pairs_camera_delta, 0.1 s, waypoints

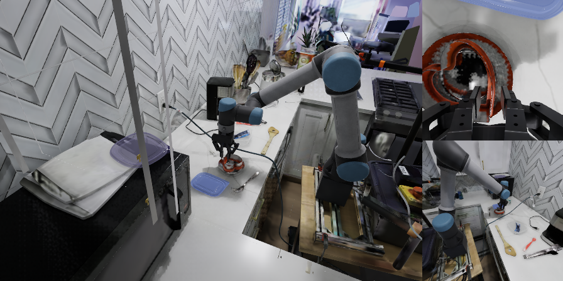R 71 74 1297, 0 82 57, -95 -19 27, 24. Camera 875, 0 -82 -57

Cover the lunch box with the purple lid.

position x=-9 y=-23 z=-29 rotation rx=+0.0 ry=-0.2 rz=+0.0 grip=+1
